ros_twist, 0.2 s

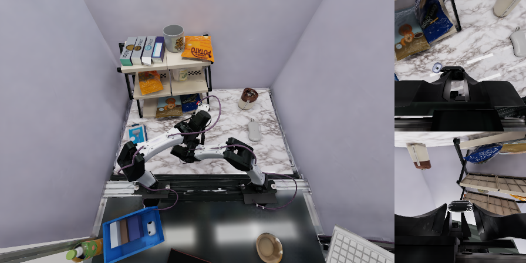R 305 46 161, 95 -25 -21, 25 97 -1, 69. L 317 26 197, 78 -21 -59, -28 -96 -2, 26. Camera -166 47 964, 49 0 -87, -1 -100 0

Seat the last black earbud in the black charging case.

right_twist: {linear: {x: 0.000, y: -0.003, z: 0.010}, angular: {x: -0.03, y: -0.03, z: 0.02}}
right_gripper: {position: 0.027}
left_twist: {linear: {x: 0.002, y: 0.001, z: 0.002}, angular: {x: 0.00, y: 0.00, z: 0.00}}
left_gripper: {position: 0.022}
